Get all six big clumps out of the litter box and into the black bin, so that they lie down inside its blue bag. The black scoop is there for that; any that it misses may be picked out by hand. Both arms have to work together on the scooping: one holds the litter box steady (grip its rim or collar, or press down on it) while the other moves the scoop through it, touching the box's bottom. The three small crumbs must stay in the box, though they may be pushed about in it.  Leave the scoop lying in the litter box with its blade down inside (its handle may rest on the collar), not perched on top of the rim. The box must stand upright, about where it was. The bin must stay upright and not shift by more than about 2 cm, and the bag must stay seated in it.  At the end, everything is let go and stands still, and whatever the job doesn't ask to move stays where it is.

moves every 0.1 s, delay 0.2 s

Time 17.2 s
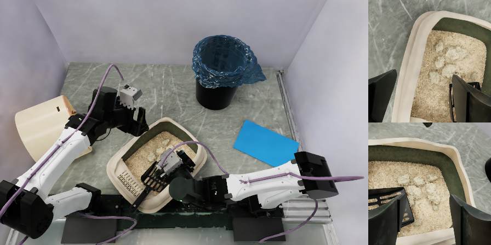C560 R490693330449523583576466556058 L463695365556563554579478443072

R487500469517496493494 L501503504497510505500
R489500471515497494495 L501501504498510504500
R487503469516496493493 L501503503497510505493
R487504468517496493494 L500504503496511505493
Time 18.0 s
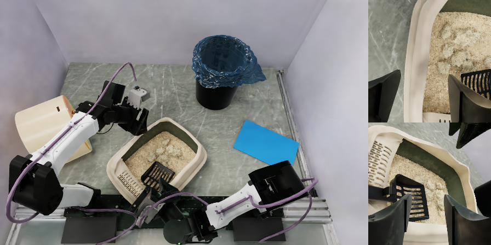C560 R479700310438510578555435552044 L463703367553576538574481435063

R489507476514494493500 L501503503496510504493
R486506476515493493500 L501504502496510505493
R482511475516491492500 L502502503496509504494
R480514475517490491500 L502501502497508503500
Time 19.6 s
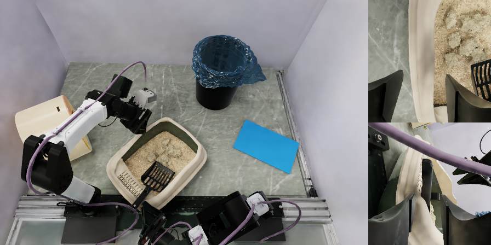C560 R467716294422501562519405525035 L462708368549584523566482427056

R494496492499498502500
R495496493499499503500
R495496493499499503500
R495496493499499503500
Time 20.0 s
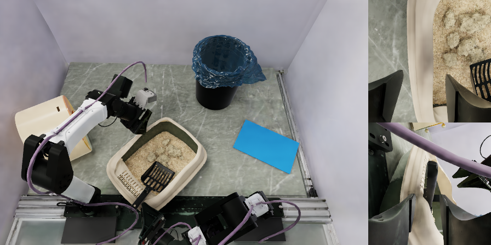C560 R467717294421501561517404523035 L462708368549584523565481427056

R495496493499499503500
R497496495
R499497497
hold
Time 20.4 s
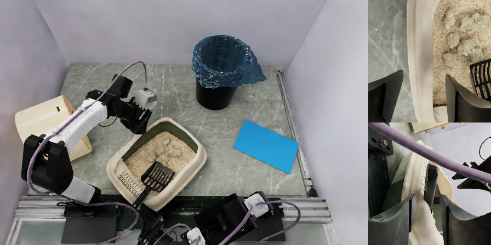C560 R466716293420500561518404523035 L462708368549584523565481427056

hold
hold
hold
R489499506 L504507503
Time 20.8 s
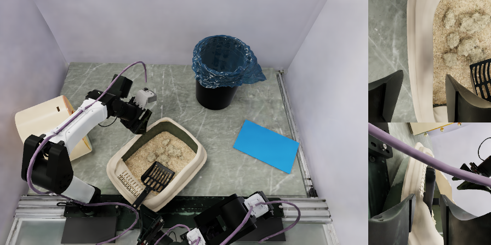C560 R465715292420499560519405524035 L462708368549584523565481427056

R479497513499499501500 L508514505
R474497517 L511520507
R475500521 L513526507
R481504517 L513530505
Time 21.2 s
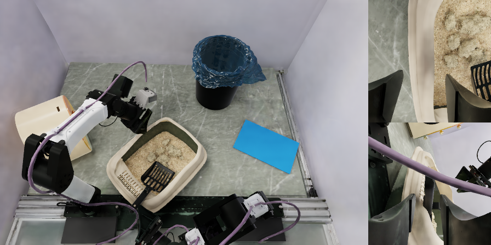C560 R462714292420498560521406525035 L463709369550584523565482426056

R485506511500499497500 L512533503
R490505506500499497500 L506527501498498502500
R494504503 L501520500499498502500
R496504504 L497513499500498502500
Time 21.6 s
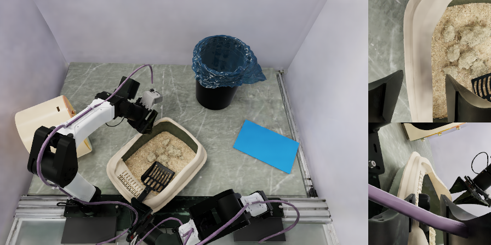C560 R457714297421498561522406525035 L468715372551583523564481425056

R498504504 L496511498500498503500
R498504505499500499466 L495512496499498503460
R498504504499500499466 L495512495498498503460
R498503504499500499478 L495511495498498503468
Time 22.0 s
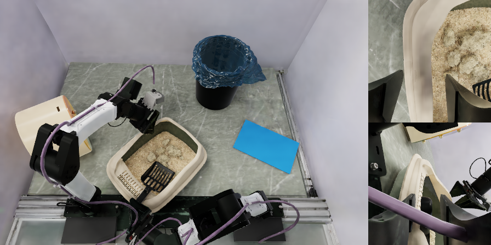C560 R456714297420498560520405524028 L469716373552582523564481425050

R499502503499500499490 L495508497499498503491
R499501503500500500490 L495508497499499503491
R500499501500500500490 L495508497499499503491
R497496503 L495508497
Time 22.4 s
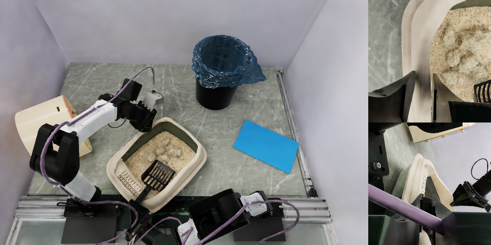C560 R456715297420500560519405525011 L469717372551583523565481426022

R494494506 L495508497
R491489509499500501490 L495508497
R490484510498500502490 L495508497
R493472509492499503490 L495508497
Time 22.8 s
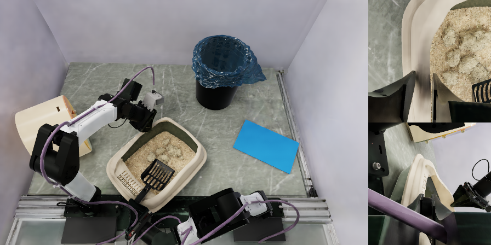C560 R455715299420500560518405525011 L469717372551583524565481426022

R496461507489498505490 L496508497
R498458504488498506490 L496508497
R499461503488499507490 L496508497
R500475502489500504490 L495508497
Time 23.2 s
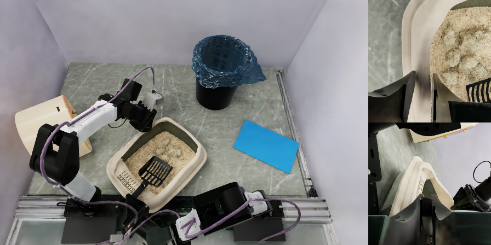C560 R453713302420504560517406529011 L469717372551583524565481426022

R499482502490500502490 L495508497
R499480502491501503490 L495508497
R499477502492501505490 L495508497
R500478501494501505490 L495508497
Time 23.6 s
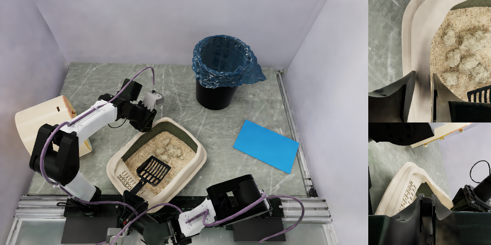C560 R452704303419506559522411540011 L469717372551583524565481426022

R500480501495501505490 L495508497
R500480502495501505490 L495508497
R500477502494501506490 L495508497
R499474502493502507490 L495508497
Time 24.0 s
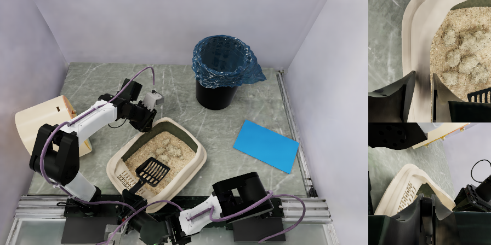C560 R452702303419508559523413544011 L469717372551583524565481426021

R500475502495502507490 L495508497
R500479501496501506490 L495508497
R502483502498501505490 L495508497
R503485502499501504490 L495508497
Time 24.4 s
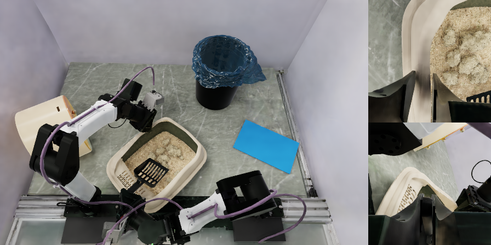C560 R451700303419509558525416548011 L469717372551583524565481426021

R503484502499501504490 L495508497
R503484502499501504490 L495508497
R502485502499501504490 L495508497
R502490501 L495508497
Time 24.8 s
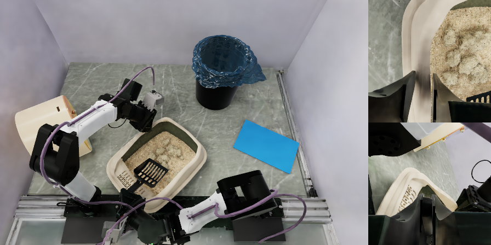C560 R451699303419509558526417549011 L469717372551583524565481426021

R501497501 L495508497
L495508497
L495508497
L495508497
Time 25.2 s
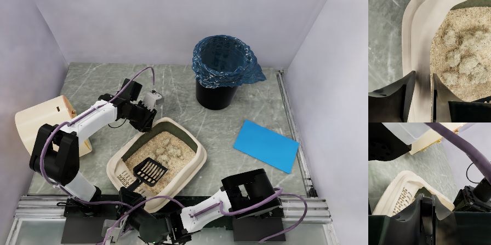C560 R451695303419507558529418550011 L469717372551583524565481426021

R502498503497501502490 L495508497
R504495506493501504490 L495508497
R507491512486500508490 L495508497
R511487516481499511490 L495508497
R514490519477498512490 L495508497
R516499519476496511490 L495508497
R515510518475495510490 L495508497
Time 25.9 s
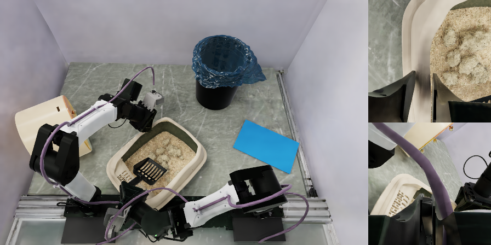C560 R453691307420506560537426556011 L469717372551583524565481426021

R514518518475494508490 L495508497
R511526513479493506490 L495508497
R509531508482493505490 L495508497
R504536499489493501490 L495508497
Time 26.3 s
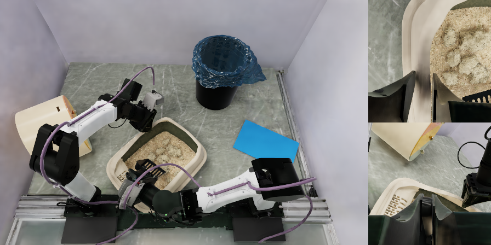C560 R459685317420506559549451572011 L469717372551583524565481426021

R501536494494494499490 L495508497
R497530487502494496490 L495508497
R496530484508494493490 L495508497
R496537481515494488490 L495508497
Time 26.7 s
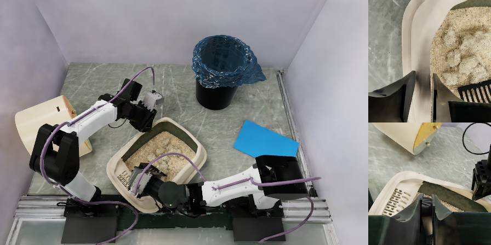C560 R461691320418509557550461577011 L469717372551583524565481426021

R498542478520493483490 L495508497
R502545487523495481490 L495508497
R507541496523497482490 L495508497
R514538511520500485490 L495508497
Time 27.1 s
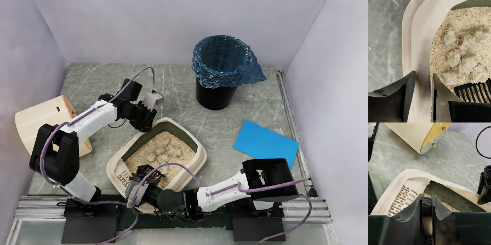C560 R458697315416508553543450575011 L469717372551583524565481426021

R519533520515500487490 L495508497
R523524529509500491490 L495508497
R525518535505500494490 L495508497
R525512538501499496490 L495508497
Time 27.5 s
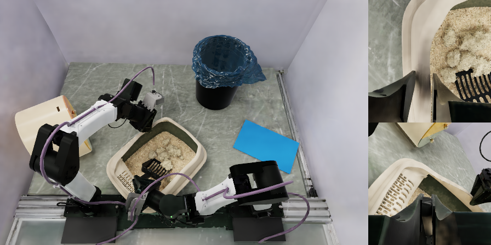C560 R461703317416508553535434566011 L469717372551583524565481426021

R524508536499498498490 L495508497
R520507532498499499490 L495508497
R516507528498499499490 L495508497
R512508522499499498490 L495508497
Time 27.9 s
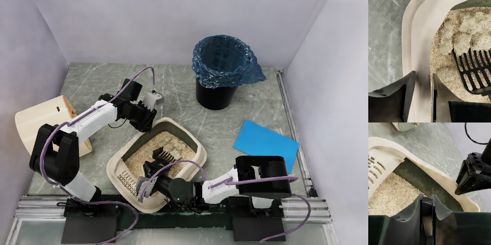C560 R468705329418509557537431563011 L469717372551583524565481426021

R512509519500500498490 L495508497
R512511517500500497490 L495508497
R512511516501501497490 L495508497
R511512513501500496490 L495508497
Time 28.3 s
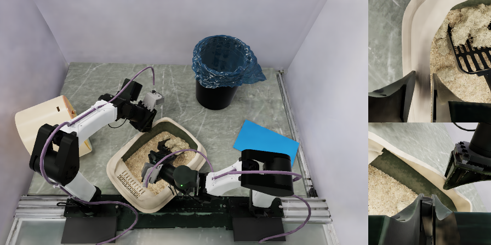C560 R472704340421509560540432562011 L469717372551583524565481426021

R510512510501500496490 L495508497
R507512504501499496490 L495508497
R505511500501499496490 L495508497
R500510494503499494490 L495508497
